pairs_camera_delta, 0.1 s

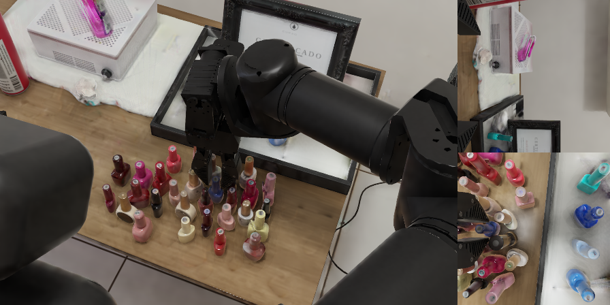R -21 42 931, -2 56 83, 97 21 -12, 22. L -318 -48 906, 42 -57 70, 89 38 -23, 108. Camera 871, 2 -56 -83

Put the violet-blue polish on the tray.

R: position x=-1 y=+4 z=+6 rotation rx=+0.0 ry=+0.1 rz=+0.0 grip=-1
